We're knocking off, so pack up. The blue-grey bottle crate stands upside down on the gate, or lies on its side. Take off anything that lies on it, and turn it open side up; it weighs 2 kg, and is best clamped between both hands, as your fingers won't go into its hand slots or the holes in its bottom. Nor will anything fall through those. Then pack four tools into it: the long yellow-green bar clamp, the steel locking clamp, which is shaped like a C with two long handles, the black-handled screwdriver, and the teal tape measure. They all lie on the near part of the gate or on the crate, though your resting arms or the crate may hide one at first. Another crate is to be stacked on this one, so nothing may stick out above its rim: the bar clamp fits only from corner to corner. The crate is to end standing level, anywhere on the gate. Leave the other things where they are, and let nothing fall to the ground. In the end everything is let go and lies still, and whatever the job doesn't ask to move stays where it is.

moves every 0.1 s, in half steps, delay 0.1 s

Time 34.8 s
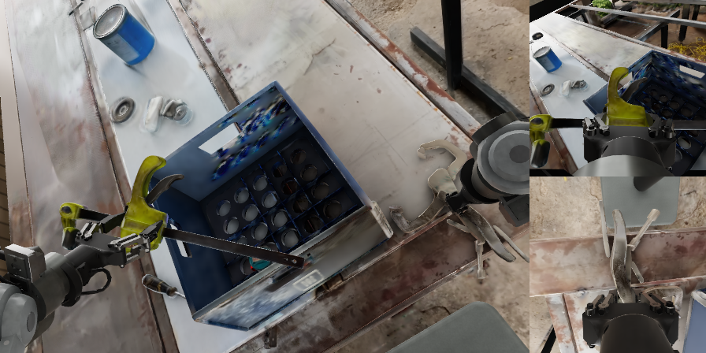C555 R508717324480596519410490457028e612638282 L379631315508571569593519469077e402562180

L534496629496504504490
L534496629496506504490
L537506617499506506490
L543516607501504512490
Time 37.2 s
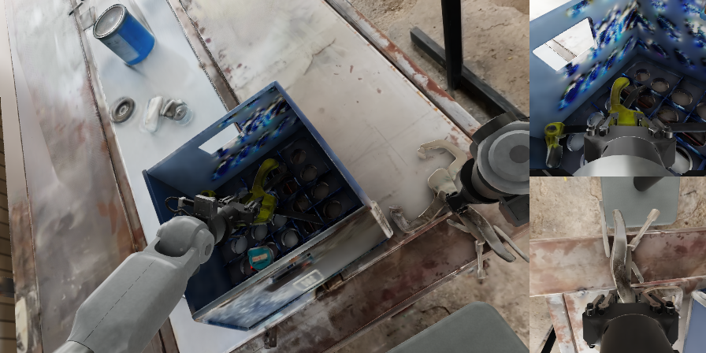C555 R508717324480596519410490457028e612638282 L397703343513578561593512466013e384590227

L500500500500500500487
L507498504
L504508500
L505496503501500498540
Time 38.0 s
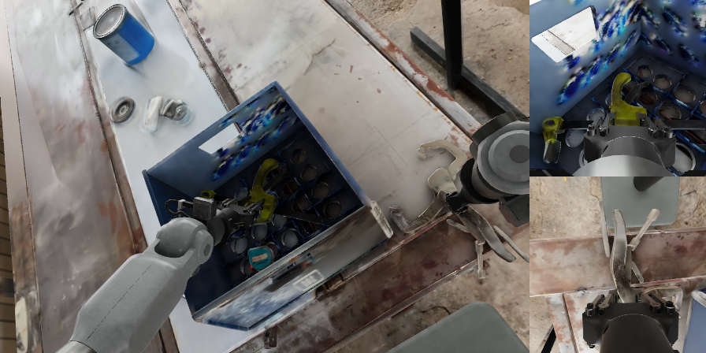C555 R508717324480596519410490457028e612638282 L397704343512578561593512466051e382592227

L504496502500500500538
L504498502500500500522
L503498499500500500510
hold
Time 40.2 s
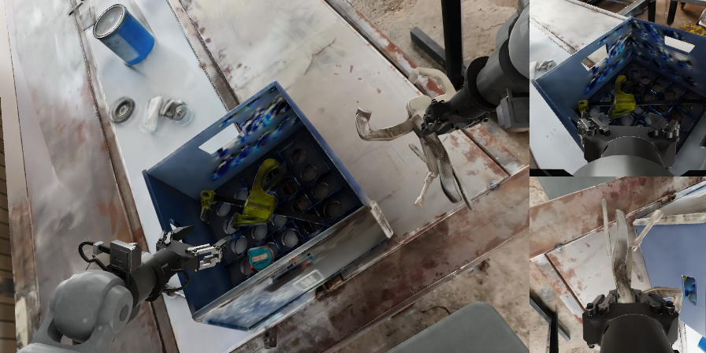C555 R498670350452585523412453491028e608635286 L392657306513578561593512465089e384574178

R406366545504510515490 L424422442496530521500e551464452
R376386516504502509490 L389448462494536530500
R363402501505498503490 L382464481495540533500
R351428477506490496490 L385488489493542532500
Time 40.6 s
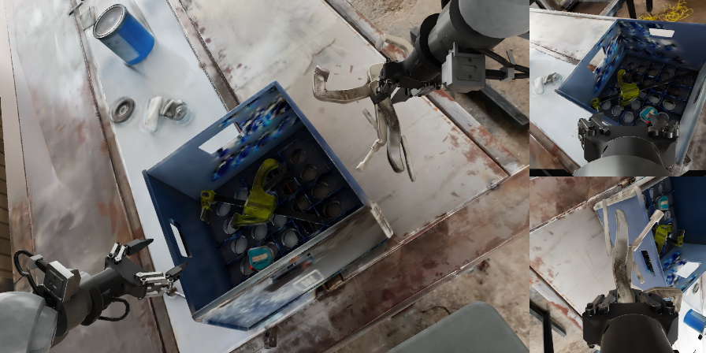C555 R479652355451583525414450497028e595624299 L376646297514583554575526439089e389571171

R347440466505488494490e387406555 L386500490493544532500
R346452459504486491490e378398542 L394522489488544532500
R349452462507488490490 L397538491487542534500
R348454460507488490490 L405562493486542533492e465528543
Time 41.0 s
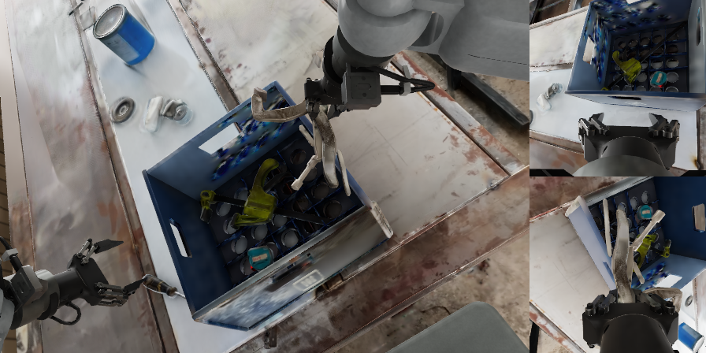C555 R451645348455586523411456490028e572609308 L356649296509589544542536417089e385573179

R348460455505486489490 L411580491486542533492e461534541
R358494458505486489490e360422494 L422598495485542530489
R367526462504486487490e369432484 L426606496484542532493
R417568478505488485490 L423614493481542533489
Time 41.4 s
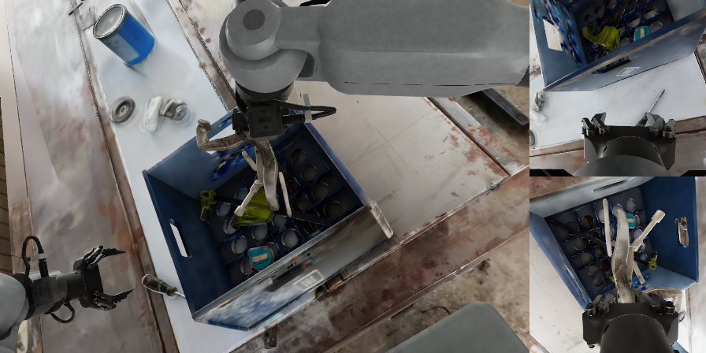C555 R425647340462590520408465481028e548598311 L340667295498594533505533406078e380579188

R447590489505490489490 L424614491481542533492
R480612495502492492490 L428610491482540531490e465548538
R491616496501494494490e482520509 L433606491483540529494e464554531
R495614497501494494490e484520510 L452582498489530521494
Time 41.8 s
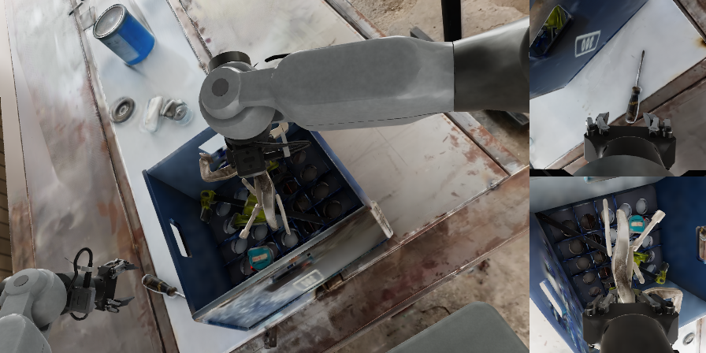C555 R419669338467592519407472475028e537599313 L326690294483596524469518407066e375585197

R496612503502494492490 L466560496492520516500
R494610499501494494490 L479528496496510509500
R493610496501494494490 L491512496
R493590496502494496490 L495500497
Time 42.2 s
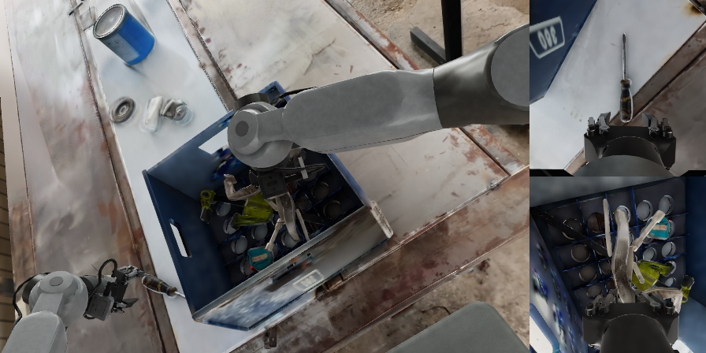C555 R419692339472594519407478472028e534605315 L322697294479595523460513409064e373589200

R492570498 L495500497
R491546500 L495502497
R491534500 L495502497
R491512500502500501523
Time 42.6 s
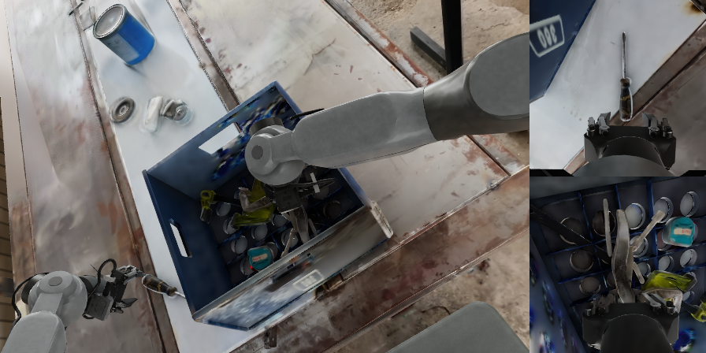C555 R420706338473594519407479470028e532610317 L322697294479595523460513409064e373589200

R490496502502500501523
R492492503502500501520
R493494501500500500506
R494494499
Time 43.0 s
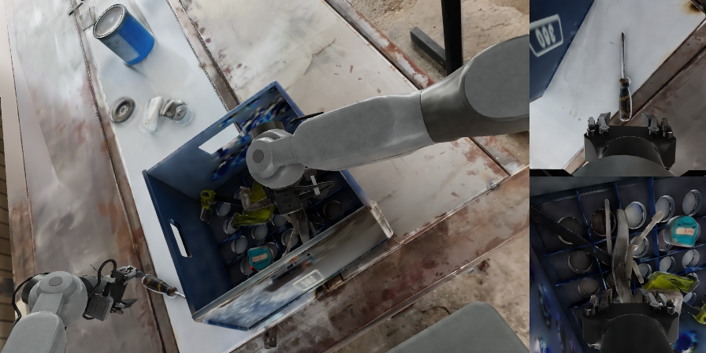C555 R419706339473594519407480470048e531611317 L321697293479595522460512409064e373589200

R494494499
R497496501
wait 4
R507476495 L500518504500502500500
R513454491 L498536508
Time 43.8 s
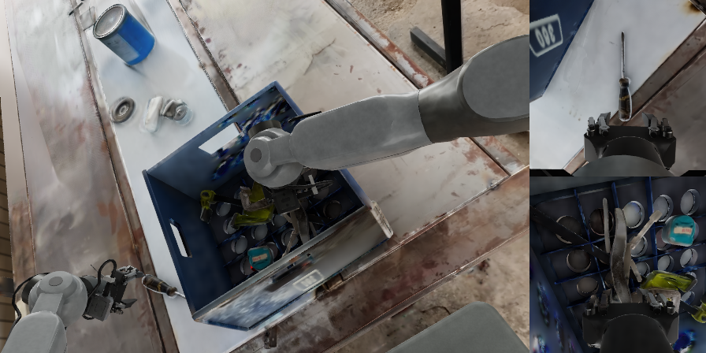C555 R419704338474595519407480470049e532609316 L321698294479595523459512410064e372591201

R520410492 L496558512498504499500
R525382495 L495566518500506500500
R521356499 L495562515
R520352501 L494550513e485536517
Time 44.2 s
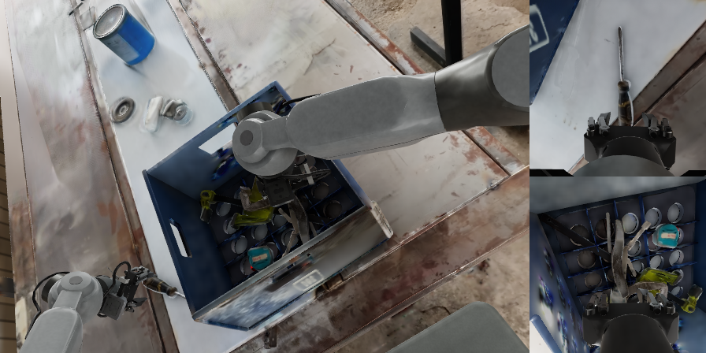C555 R423684335474595518407480470049e536601313 L320711296480595522456512411064e370596206

R522348505 L493536514e488532514
R524350505 L492534512
R557374515510504507500e564438456 L494520508501500498460
R589400523516504508500e600444452 L497504505500500500460
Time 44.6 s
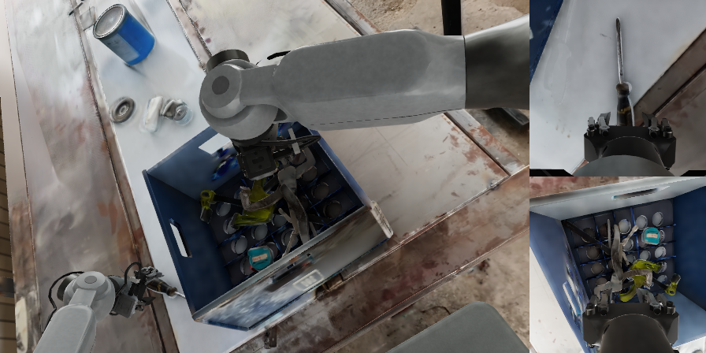C555 R429656335472594520407479470049e546592308 L319718297480595522456512411053e369600209

R631448534521508506500 L499496506502500501460
R642480538523510507500 L502496505502500501467
R650502535521508506500 L503498504502500501469
R648502534521508506500e650542450 L503496504503500499469
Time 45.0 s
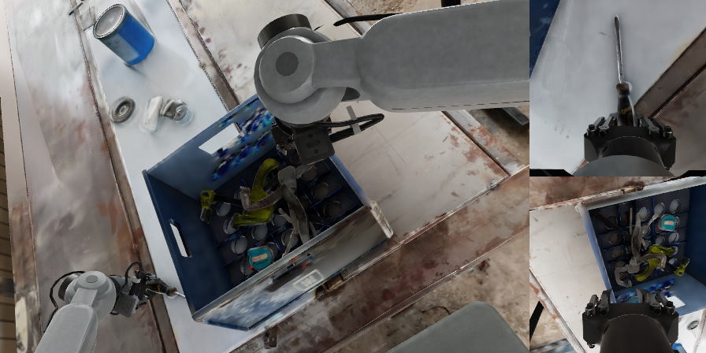C555 R455649342471588537406481470049e571591300 L319718298479595523456512411032e368601209

R647502533521508508500e647558444 L501498503501500498469
R647502533522508509500
R641502531521510508500
R635506525518508509500
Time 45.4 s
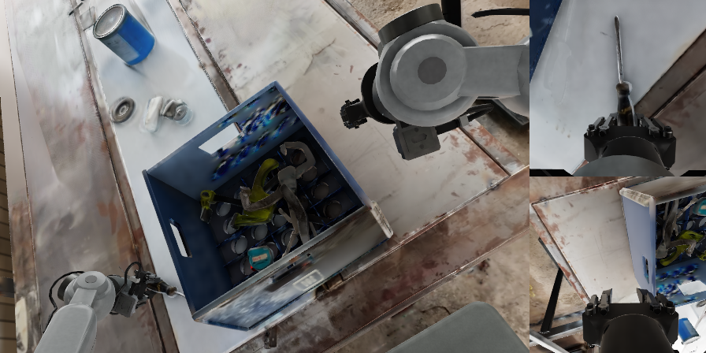C555 R484649350470579553405483472049e596605290 L319717298480595523456512411032e368601209

R602504520513506509500
R576506514509506509500
R538504505504502504500
R512506499e511512487
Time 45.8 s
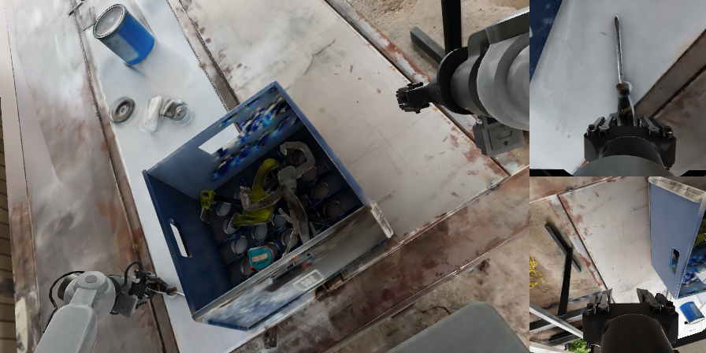C555 R500649353469573560405481473049e609621284 L319717298480595523456512411032e368601209

R501504498
hold
hold
hold
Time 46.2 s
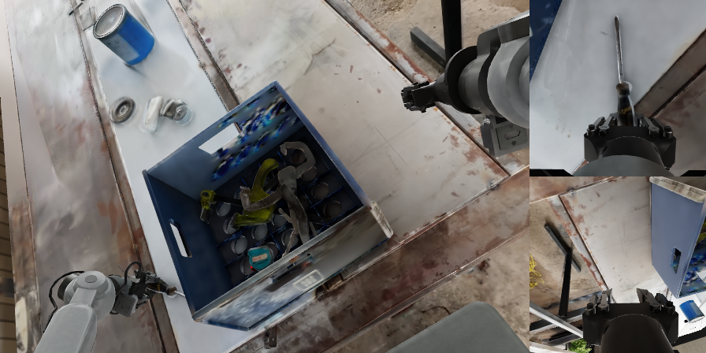C555 R500649353468574560405481473049e610622283 L319717298480595523456512411032e368601209

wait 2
L500474500
L500450500
L500410504505498503490
L503390504506498501490
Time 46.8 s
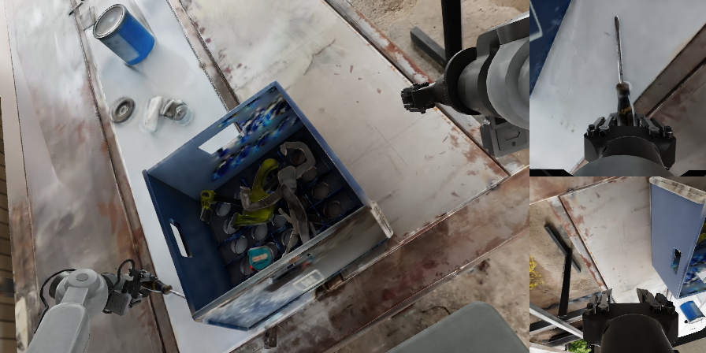C555 R500650353468574560406481473049e610622283 L319708298479595523457513411032e370597205

L506370505511496501490
L504362506514492503490e508466430
L507358508517492502490e505472427
L512358515520494501490
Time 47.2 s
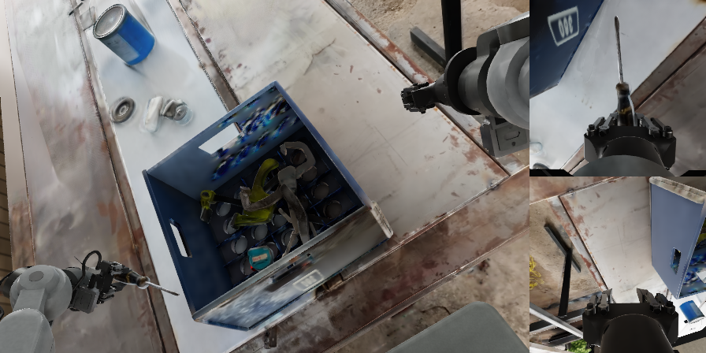C555 R500650353468574560406481473049e610622282 L320681299477593530461520410032e373589196

L528358516517492502490
L543364517514490498490
L573382528509486496490
L592398531504484496490e531464505
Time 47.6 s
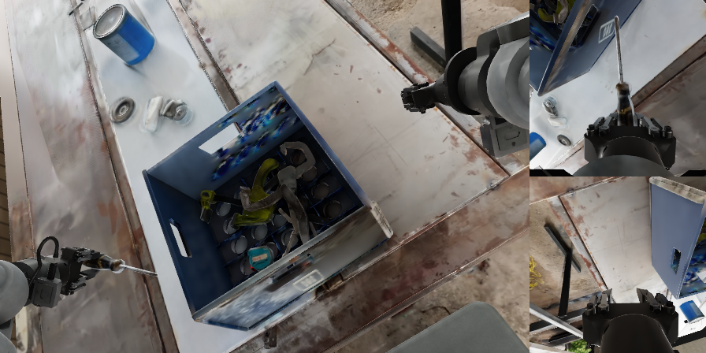C555 R500650353468574560406481473049e610622282 L328654303476590537470529409032e377581190

L619432535497484492490e531466522
L631454537495484488490
L638474538490484488490
L635484534488482487490
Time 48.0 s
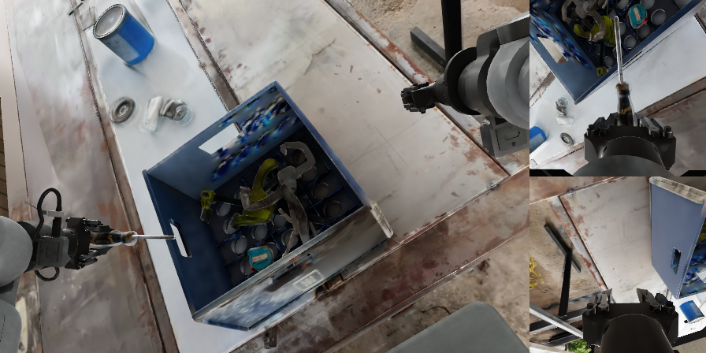C555 R500650353468574560406481473049e610622282 L353643310479593530484527405032e386574196

L634490536488484487490
L631488537490484488490
L618520532492484489490
L604550530492486489490
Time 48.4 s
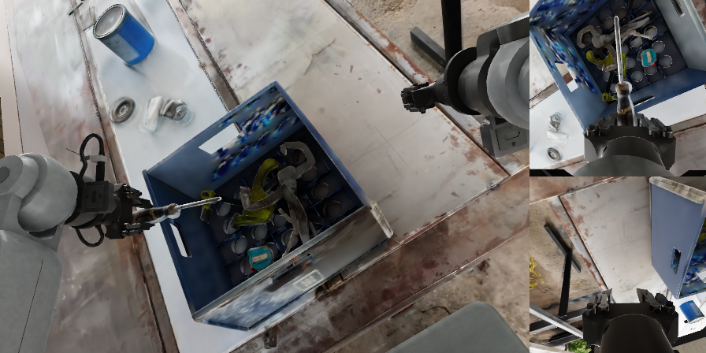C555 R500650353468574560406481473049e610622282 L380642317484596521499521402032e395569208

L564592514492490494490
L532614507
L509626496
L502626492e460542522
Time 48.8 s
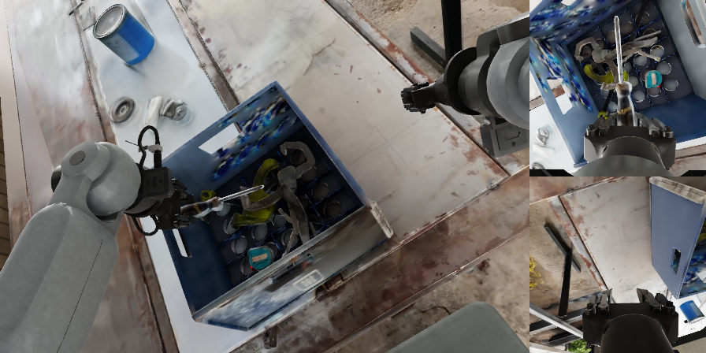C555 R500650353468574560406481473049e610622282 L389663320486597518503519402032e395572217

L497624492e455548522
L505624494
L505622494
L499622493
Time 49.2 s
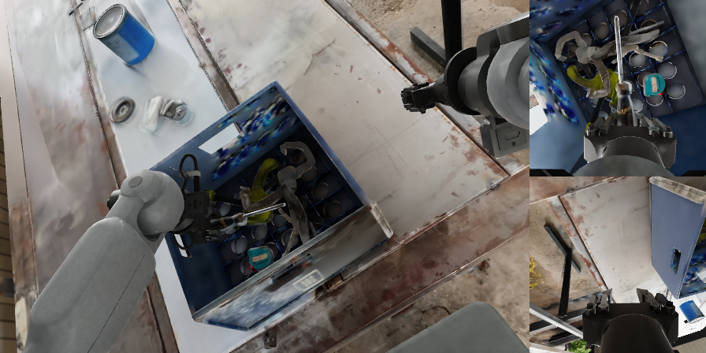C555 R500650353468574560406481473049e610622282 L390687320486597518503519402032e389581222

L497602492
L497578492e477540520
L497556496e480532512
L502546496
